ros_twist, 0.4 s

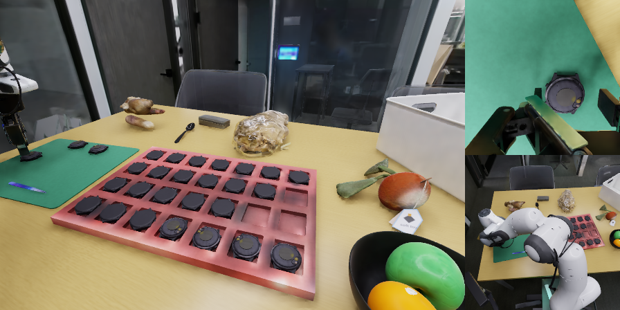R 413 489 39, -2 6 -100, 38 92 5, 60. Camera 156 -345 330, 78 41 -47, 46 -89 -2

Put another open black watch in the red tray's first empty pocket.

twist: {linear: {x: 0.000, y: 0.000, z: -0.001}, angular: {x: 0.00, y: 0.01, z: 0.00}}
gripper: {position: 0.060}
